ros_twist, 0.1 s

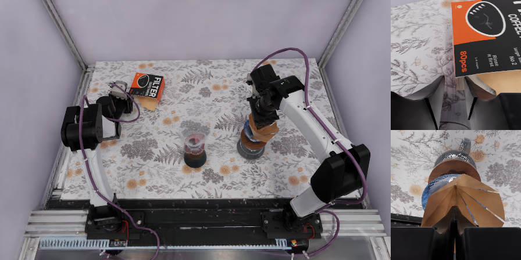R 289 -194 184, 32 6 -95, 20 -98 0, 0. L 532 324 32, 96 -21 -20, -22 -97 -7, 29. Camera -181 9 953, 51 2 -86, 0 -100 -2

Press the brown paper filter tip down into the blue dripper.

right_twist: {linear: {x: -0.001, y: -0.002, z: -0.084}, angular: {x: 0.00, y: 0.03, z: 0.00}}
right_gripper: {position: 0.000}
left_twist: {linear: {x: -0.007, y: -0.001, z: 0.000}, angular: {x: 0.02, y: 0.03, z: -0.01}}
left_gripper: {position: 0.029}
